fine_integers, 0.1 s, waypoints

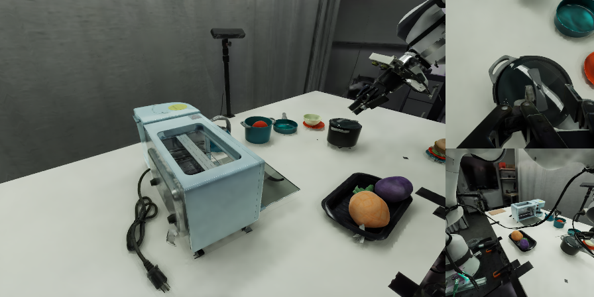R 620 -298 145, 43 49 -75, 74 -67 -1, 36. Camera 272 563 457, 70 -49 -52, -59 -81 -3
62004,-29815,14515,-24639,-10921,-9144,3583

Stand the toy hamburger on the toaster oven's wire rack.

57173,-30320,15453,-25607,-9237,-10714,4257
